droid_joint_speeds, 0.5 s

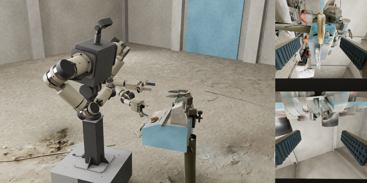R joints 138 -111 10 80 -56 -88 81, 472 -88 1040, 100 1 0, -1 100 9, 75. L joints -68 -102 112 -91 -142 27 75, 364 129 760, 87 -49 2, 0 5 100, 74. Camera 983 -1730 1634, -33 88 -34, 94 35 0

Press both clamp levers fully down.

done
